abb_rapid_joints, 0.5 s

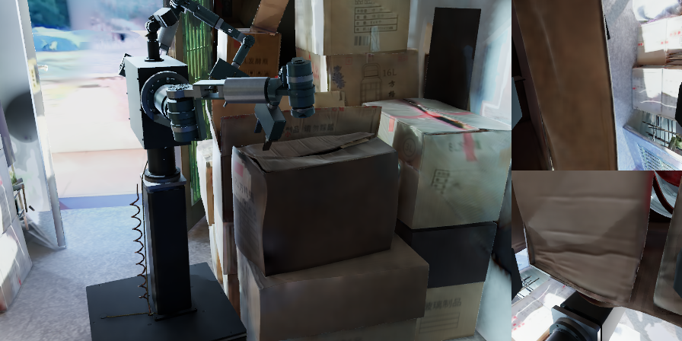R joints 7 46 2 -111 111 68 65, 335 -166 1000, -3 50 -86, 0 -86 -50, 80. L joints -65 81 74 -100 2 -90 -91, 295 239 1070, -56 -7 -83, -81 27 52, 80. Camera -295 -1652 1468, 35 87 -34, 93 -38 0
T_ROB_R: MoveAbsJ [6.5,45.5,2.2,-111.3,110.5,67.6,64.6], vmax, fine, tool0;
T_ROB_R: g_MoveTo 80.0;
T_ROB_L: MoveAbsJ [-64.5,81.2,74.2,-100.0,2.2,-89.5,-91.2], vmax, fine, tool0;
T_ROB_L: g_MoveTo 80.0;

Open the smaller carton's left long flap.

T_ROB_R: MoveAbsJ [3.6,49.3,0.2,-110.0,106.3,64.4,65.7], vmax, fine, tool0;
